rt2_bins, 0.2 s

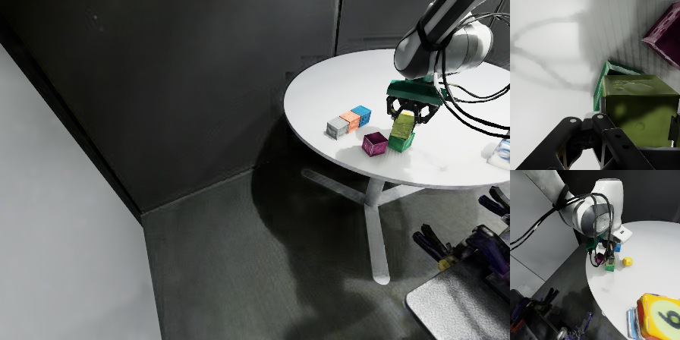R 572 -119 80, 0 0 -100, 89 45 0, 49. Camera 134 551 614, 67 -23 -70, -43 -90 -11

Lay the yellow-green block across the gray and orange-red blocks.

0 130 129 139 128 128 123 229
